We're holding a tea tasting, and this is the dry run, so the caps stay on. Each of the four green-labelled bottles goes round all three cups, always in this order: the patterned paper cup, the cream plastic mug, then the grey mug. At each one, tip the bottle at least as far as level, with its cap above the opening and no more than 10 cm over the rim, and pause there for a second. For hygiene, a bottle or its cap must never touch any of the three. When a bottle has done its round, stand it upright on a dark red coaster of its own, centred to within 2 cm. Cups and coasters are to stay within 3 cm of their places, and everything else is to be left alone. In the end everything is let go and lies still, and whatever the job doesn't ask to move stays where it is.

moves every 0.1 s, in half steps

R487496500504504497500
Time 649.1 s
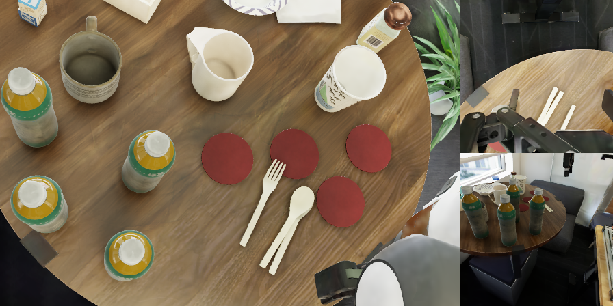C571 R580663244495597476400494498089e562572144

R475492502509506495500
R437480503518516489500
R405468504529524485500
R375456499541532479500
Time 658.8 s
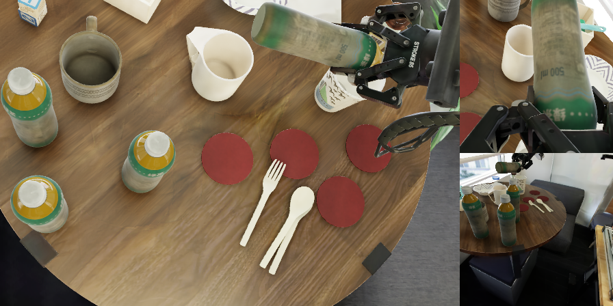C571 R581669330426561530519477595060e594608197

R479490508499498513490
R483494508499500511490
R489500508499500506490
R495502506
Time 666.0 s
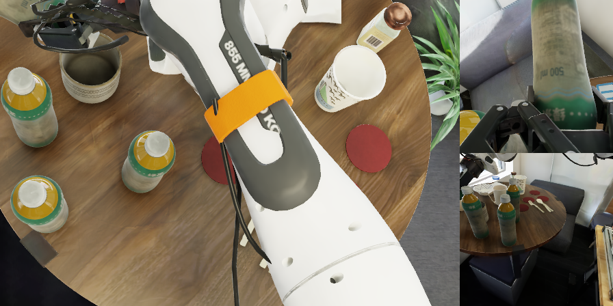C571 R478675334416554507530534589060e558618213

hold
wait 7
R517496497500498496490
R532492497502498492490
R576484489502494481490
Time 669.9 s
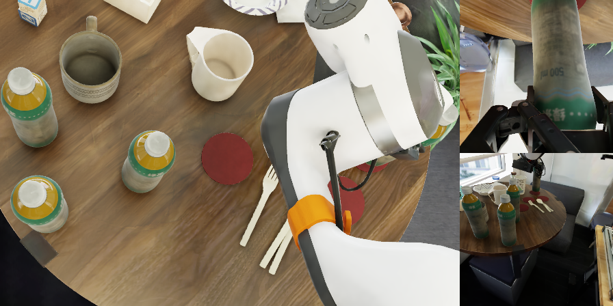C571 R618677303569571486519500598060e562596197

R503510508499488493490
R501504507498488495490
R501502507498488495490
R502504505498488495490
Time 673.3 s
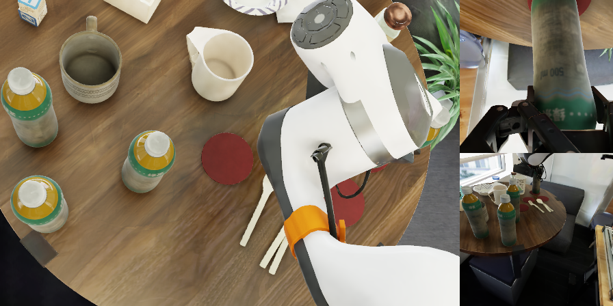C571 R618681304571570490514500599060e562596197

R500502504
R500502504
hold
hold
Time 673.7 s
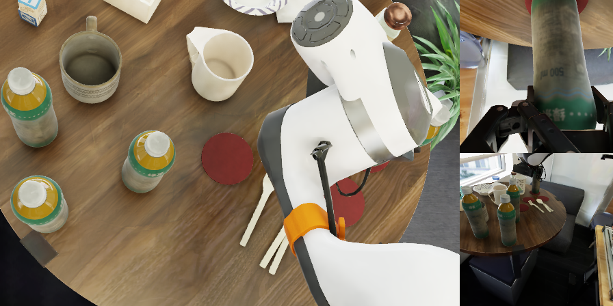C571 R618681304571570490514500599060e562596198

hold
hold
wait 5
R499502497498500499529
R499502497498500499529
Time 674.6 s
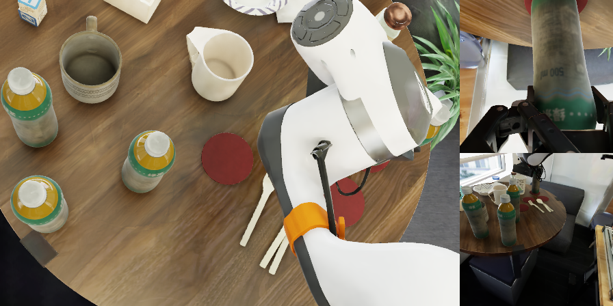C571 R618681304571570490514500599064e562596198

R499502497498500499529
R499498497500500500521
R488480501500500500513
R477468502
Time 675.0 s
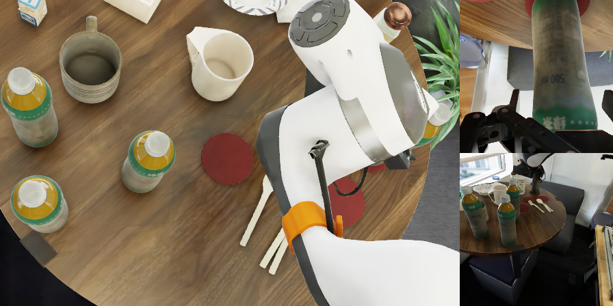C571 R618682304571570489514501599089e562597198

R445446501500496500500
R414430495500492500500
R376418482502482501500
R353410469504474502500
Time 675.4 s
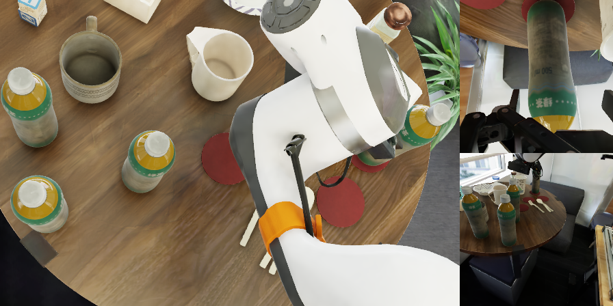C571 R606674307572570494510499599089e558594196

R342414450504466502500
R343420433504460502500
R347428422504456500500
R350438419506454501500
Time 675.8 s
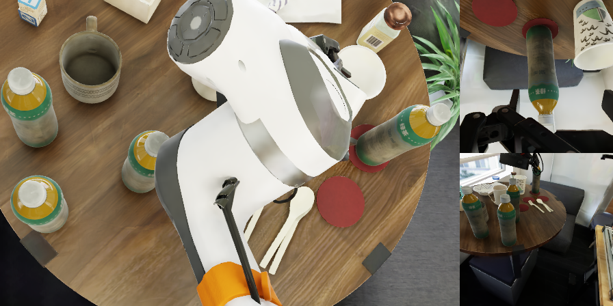C571 R580663304570571508493496600089e553586184

R351446417506450501500
R353452418507450499500
R354458416507448499500
R354462416508446497500
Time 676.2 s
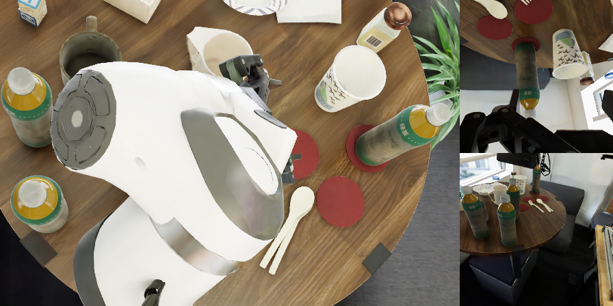C571 R555655296566570527470492595089e551578169

R354466416509446495500
R355470414509444495500
R355478413508444493500
R358484412509444491500
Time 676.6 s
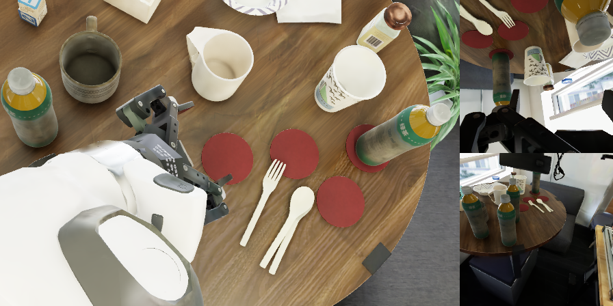C571 R530651287558567546447488584089e550574157

R361496411510442489500
R363504411510442487500
R368520410509442485500
R371534409508442484500
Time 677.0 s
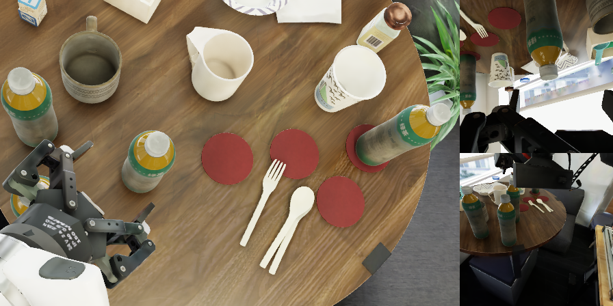C571 R509650278547563562427489567089e550573149

R377556409506442483500
R384572413504442482500
R406582423502448486500
R423584433500454487500
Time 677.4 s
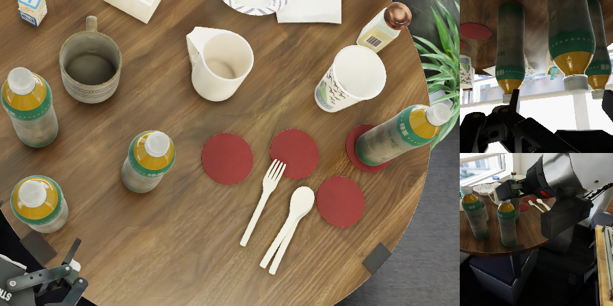C571 R487660266531557576409496541089e549573146

R450572450498466490500
R468558465497476492500
R484538477497486496500
R494522484498492499500
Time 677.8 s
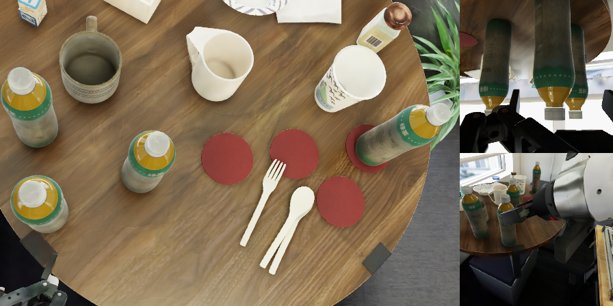C571 R481667262526557578405500531089e548573147

R500514487500494500500
R501510487
R501508487
R501510487
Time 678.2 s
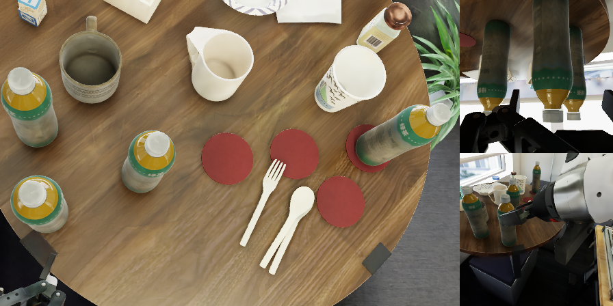C571 R481668261525557578405501530089e547573147

R503508488
R504504491
R505498494
R506494496
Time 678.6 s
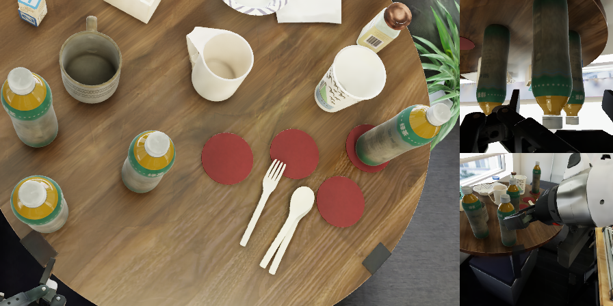C571 R480670260524557578404501529089e547573147

R505492498
R504494500
R504496502
R502500501
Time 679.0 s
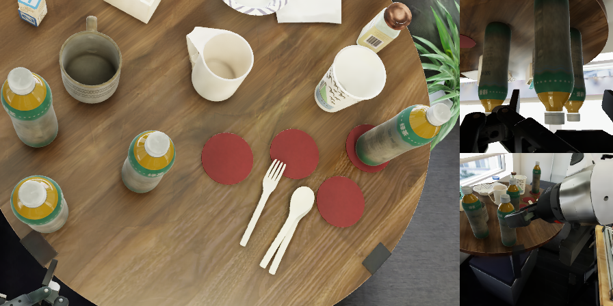C571 R481668260524557579404500529089e548573146

hold
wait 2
R501510512
R504518524
R511538552
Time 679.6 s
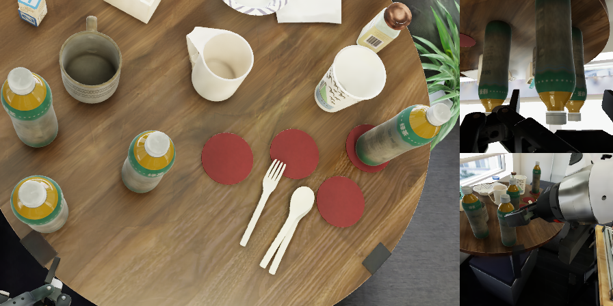C571 R482669261523556579404500528089e548573147

R517560576
R517568585
R512568587
R503552574
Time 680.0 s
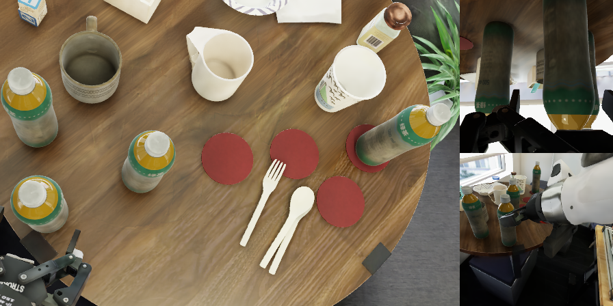C571 R487677270524556579404501528089e546574154

R494538561
R489522543
R486512531
R485506522
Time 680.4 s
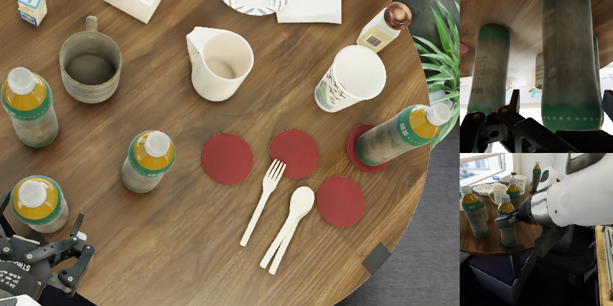C571 R487680274524557579404501528089e544576159

R489504519
R490504517
R490506517
R491506515
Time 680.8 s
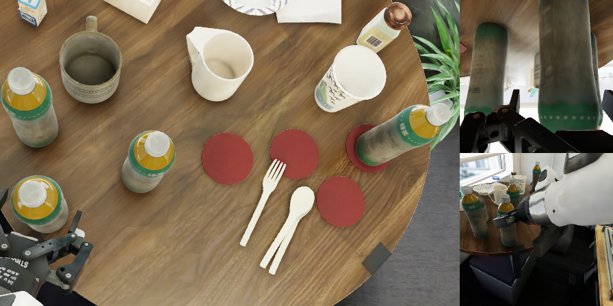C571 R487680276524557579404501528089e544576160

R493506510
R495504506
hold
hold
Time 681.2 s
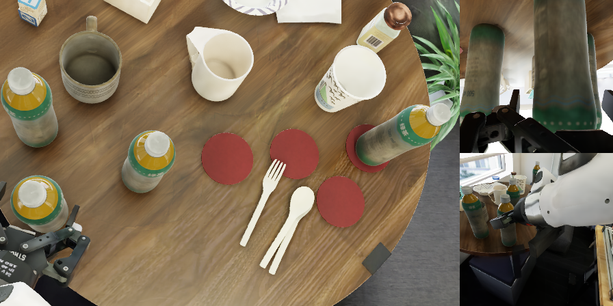C571 R486681277524557578404500529089e543577162

R502496496
R502496496
R504498497
R504498497
R504498497
R504498497
R504498497
R504498497
R504496497500500500460
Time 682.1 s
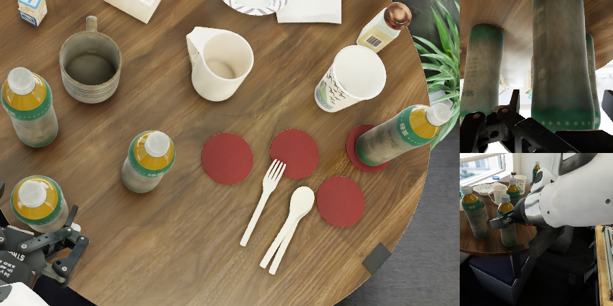C571 R485681277523557578404500528089e543577162

R504496497500500500460
R504496497500500500460
R504498497500500500460
R504498497500500500460
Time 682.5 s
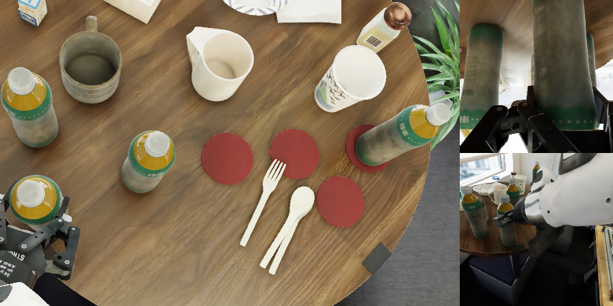C571 R485681277523557579404500529060e543577162

R504500495500500500460
R504500497500500500460
R504500497500500500460
hold
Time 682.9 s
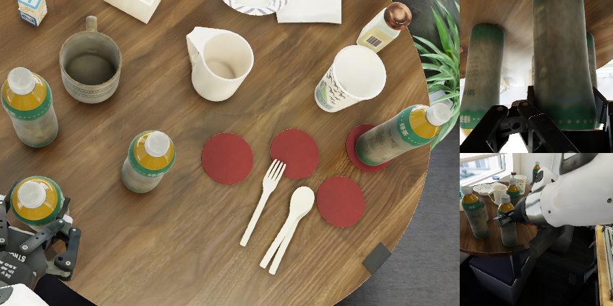C571 R486681277523557579404500529060e544577161

hold
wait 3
R500484500
R500470500
R498430499
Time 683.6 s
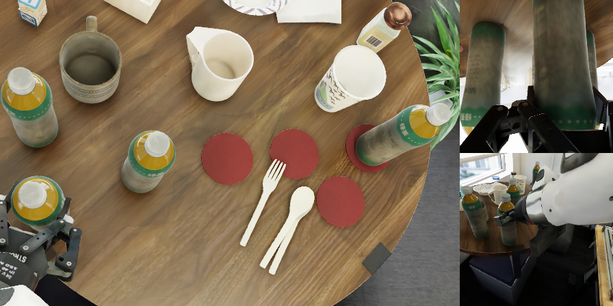C571 R486680277523557579404500529060e544576161

R498394499
R504376502497502501490
R506370505496504505490
R524380520488514516490
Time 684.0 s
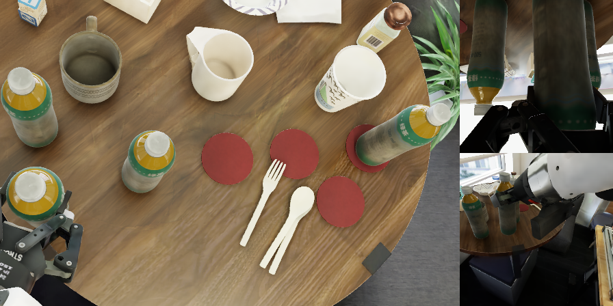C571 R487665276524557579405498530060e547574153

R538394533479524526490
R550406548474532536490
R553414558472534542490
R554424563470536546490
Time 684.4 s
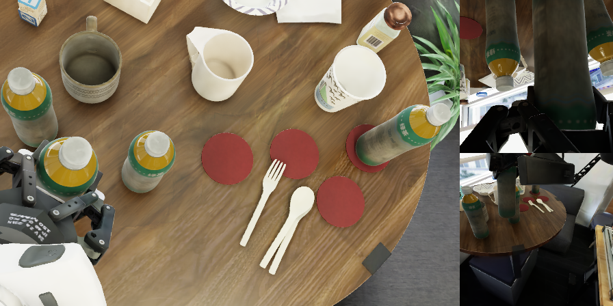C571 R497649282525570567414484548060e552573148

R556430564469538547490
R562440566466538548490
R562448566466540550490
R563462574465538552490
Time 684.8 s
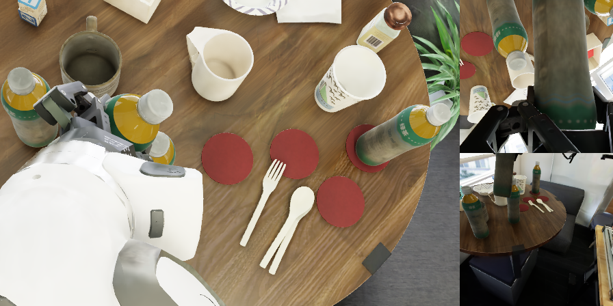C571 R508639288519582554430472566060e553573149

R563472578464538554490
R568488585466536555490
R571496589467534555490
R576514593469532556490
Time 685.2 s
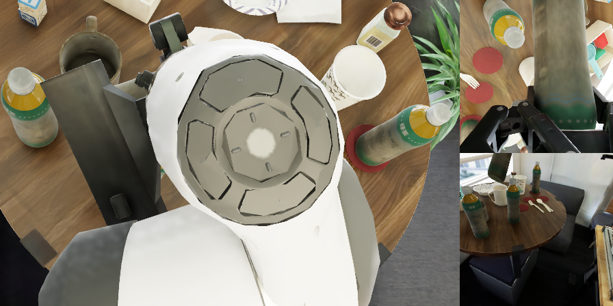C571 R525635299502593538459466585060e555574158

R579526595470532559490
R585542597475528559490
R588552601477526558490
R588564599482524558490
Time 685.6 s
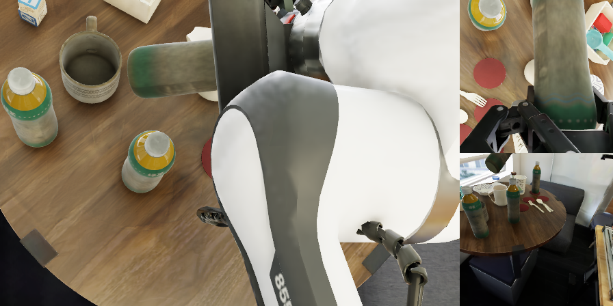C571 R543640310481594529486468594060e558578170

R588570599484524557490
R588576594487522556490
R589580593489522557490
R590582591493520557490
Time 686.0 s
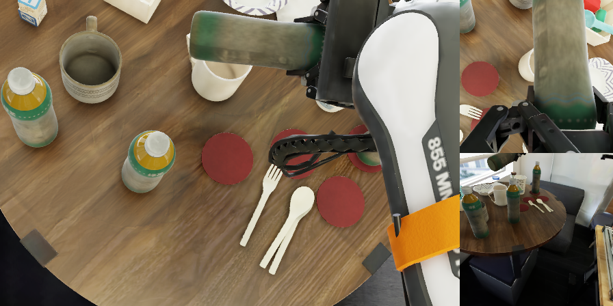C571 R561652320461587529511473596060e564585183

R592584592497520558490
R581576582500518553490
R571566575501518549490
R542546562502512538490
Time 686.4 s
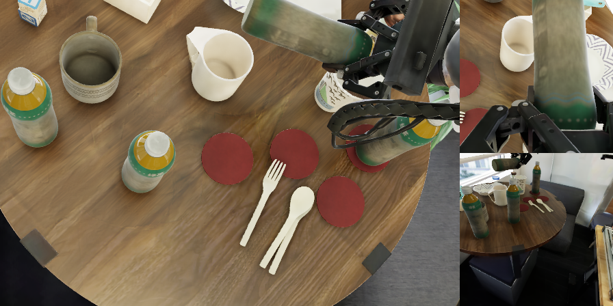C571 R577664328448578535529478593060e572593193

R516526551503506530490
R490508540503498521490
R474494532504494515490
R468490525503492512490
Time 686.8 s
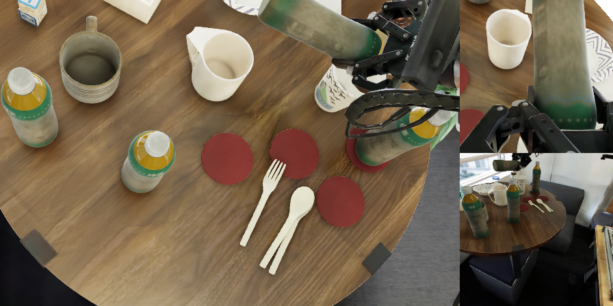C571 R583668332443573538536480591060e576598197

R468490521504492511490
R472494518502494510490
R473496516502494510490
R480500515501494507490
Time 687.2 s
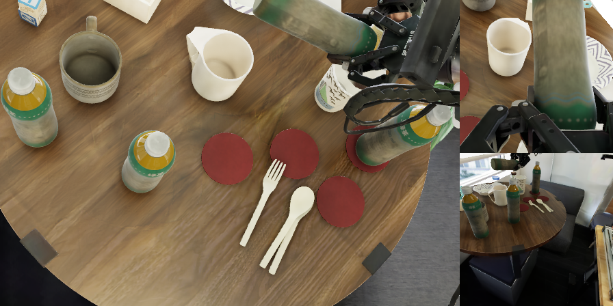C571 R580667333440571537535481592060e576599198

R488500512502496505490
R494500508
R500498504
hold
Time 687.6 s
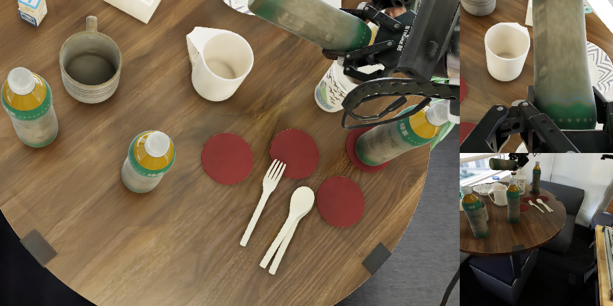C571 R579668335438570537534481592060e577601200

R501496498
R500498496
R498500495
R498500495
R498500495
R500500496
R500500496
R500500496
R500500496
R500500496
R500500496
R500500496
R486500498497500501490
R471500500
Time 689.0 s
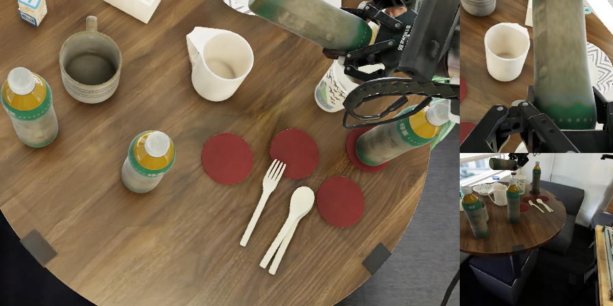C571 R579667335438569537534481592060e577601200

R429502505490502502490
R395504508485502504490
R359508514480506504490
R338512515478506505490
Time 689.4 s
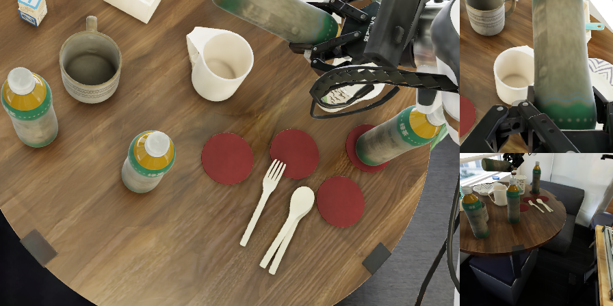C571 R566667335435569533533486593060e574601201

R336516516477510502490
R339520513477510502490
R362522513480510500490
R382524511483510499490
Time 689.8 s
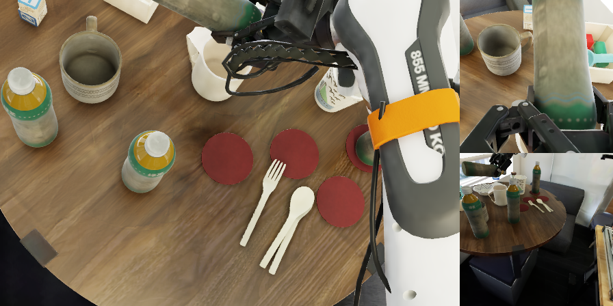C571 R537668336432569526535498594060e565601202

R422522512486510498490
R450520512488510497490
R481518513494508495490
R498516514496508494490
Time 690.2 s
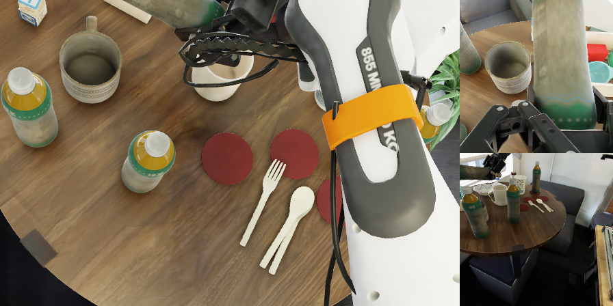C571 R527669336432569525536503593060e561602202

R504516515496506494490
R505514513496506494490
R505514513498506495490
R505514513498504495490
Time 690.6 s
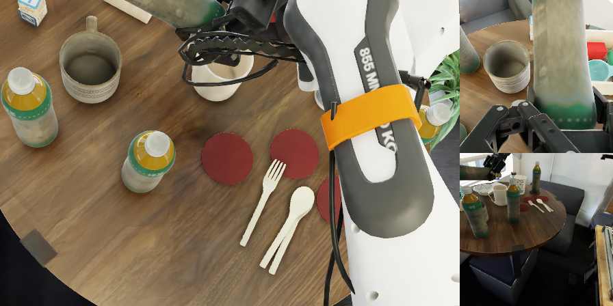C571 R528670336432569525537503593060e561602203

R503512512498504495490
R499508511
R498502510
R498498510
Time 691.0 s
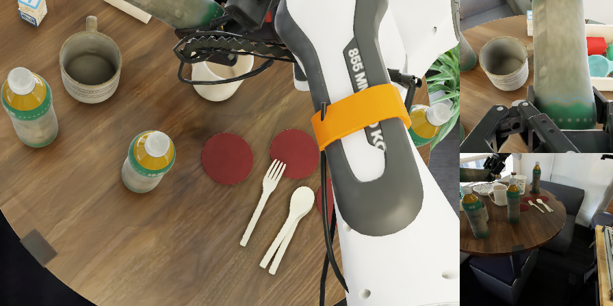C571 R528672337434571525539503592060e561602203

R501496507
R502498505
hold
hold
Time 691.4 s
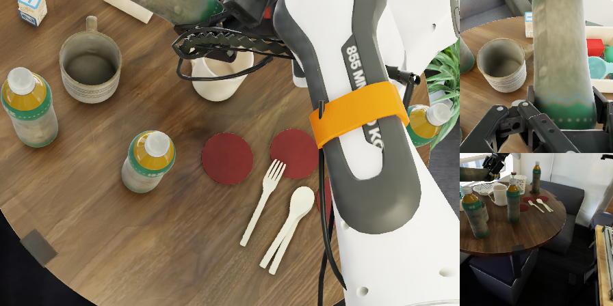C571 R528671338434571526539503592060e561603204

hold
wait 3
R486500496
R473500496497500501490
R435504498494502504490
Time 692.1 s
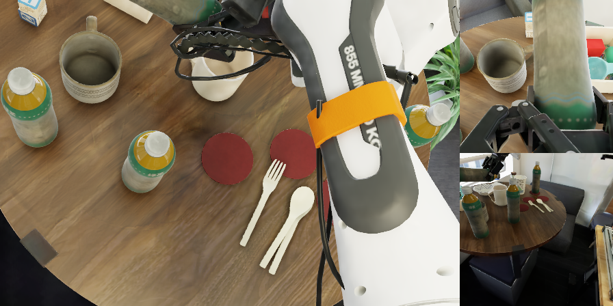C571 R526671338434571525539503592060e560603204

R399508499491504505490
R365510501488506507490
R344514504488508507490
R335514503488510507490
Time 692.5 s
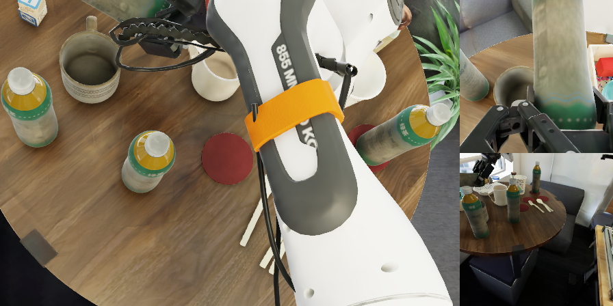C571 R507673337433571522541511591060e554605205

R338514502488510507490
R359512500488510507490
R379508499489510506490
R417506503491508505490
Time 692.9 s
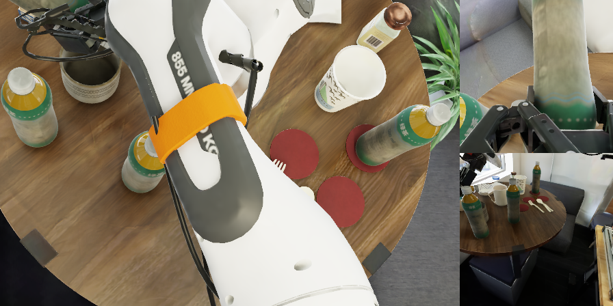C571 R485675335431570519544518588060e547607206

R445502505495506502490
R474500508
R491498509
R498498508
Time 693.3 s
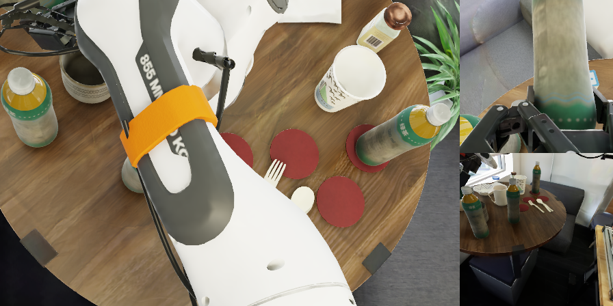C571 R480675335431570519545520587060e544609207

R499498506
R500500504
hold
hold
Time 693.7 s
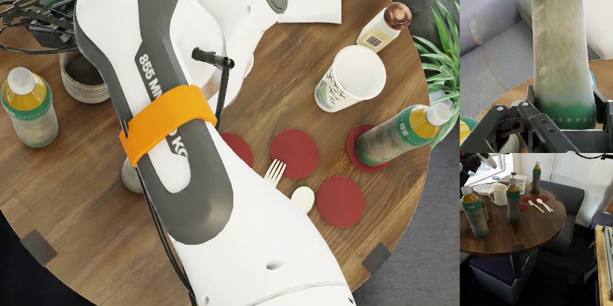C571 R480675336432570520545520587060e544609207

hold
hold
hold
hold
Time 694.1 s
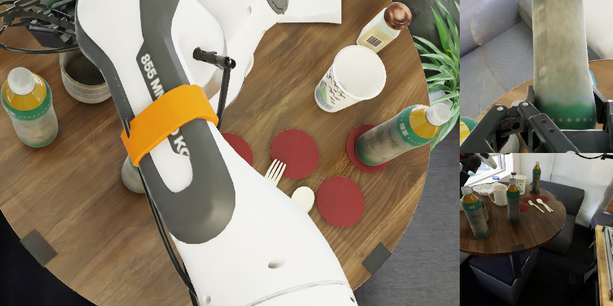C571 R480675336431570520545520587060e545609207

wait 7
R513496495500498496490
R527494489500496491490
R566480473499494479490
R602468457495492469490
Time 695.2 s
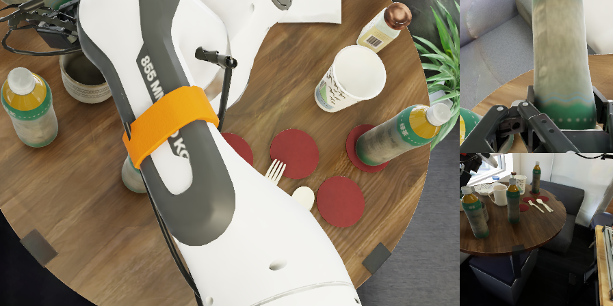C571 R484675336436574519545516588060e545608206

R633450437492490461490
R651436418490490456490
R657432406489492453490
R657434397490494451490
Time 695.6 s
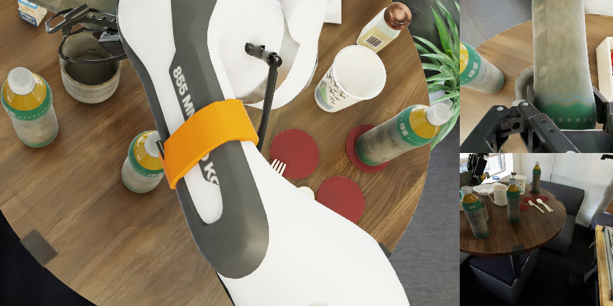C571 R506667330454587515543507590060e548601201

R655440391488494450490
R652444388488494450490
R650452387486494449490
R650456387484496449490
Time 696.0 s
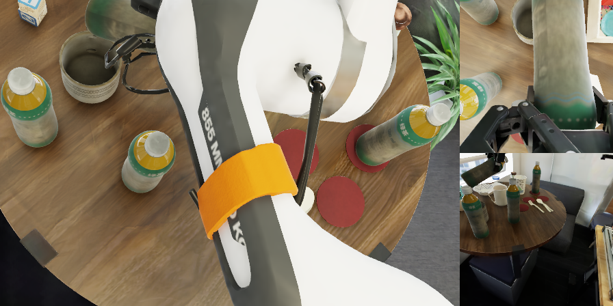C571 R530658319479597511541499591060e550592192

R650466387483496448490
R649474389481496447490
R646486392477496445490
R645496393476496442490
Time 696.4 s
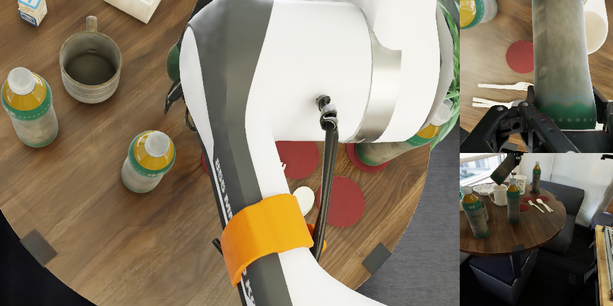C571 R553654307509600503538494592060e551587186

R643510397474496442490
R640520400473494441490
R636532402471494440490
R633538403469496439490
